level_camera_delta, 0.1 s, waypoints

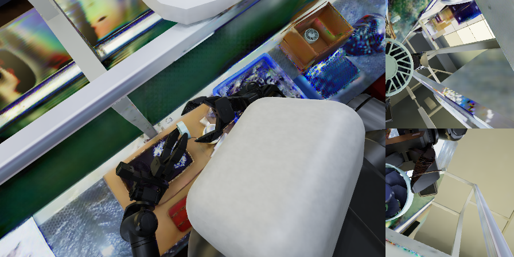R -21 650 140, -86 -5 -50, -44 -42 79, 92. L -33 651 134, 49 -28 83, 33 -82 -47, 63. Camera 852, 0 98 22, 100 0 0

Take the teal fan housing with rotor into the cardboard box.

R493500497500500501500 L500500500499499501489
